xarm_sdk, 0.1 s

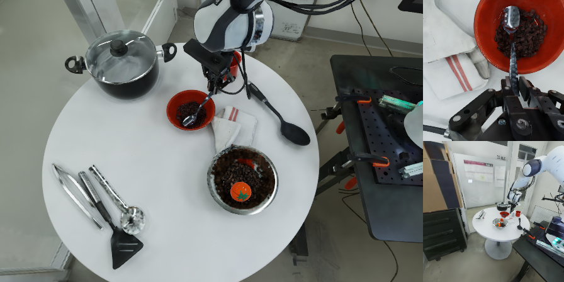R 591 -175 86, 15 20 -97, 75 -66 -2, 15. Camera 573 337 718, 2 -45 -89, -100 -5 0
arm.set_servo_cartesian([590.9, -174.9, 85.9, -179.0, -14.4, 48.7])
arm.set_gripper_position(155)

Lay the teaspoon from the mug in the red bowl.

arm.set_servo_cartesian([600.7, -177.6, 75.9, -179.9, -15.5, 49.4])
arm.set_gripper_position(0)
